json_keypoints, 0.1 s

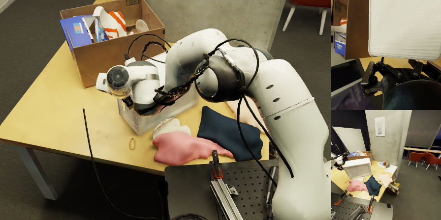R 652 491 223, 59 7 -81, -67 -51 -53, 88. Camera -291 347 1153, 67 -3 -74, -4 -100 0
{"arm": {"points": [581.8, 482.7, 320.0, 688.6, 518.8, 252.0, 615.6, 463.2, 194.2]}}

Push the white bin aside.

{"arm": {"points": [581.1, 464.3, 326.3, 687.5, 499.6, 257.3, 614.3, 443.1, 200.7]}}
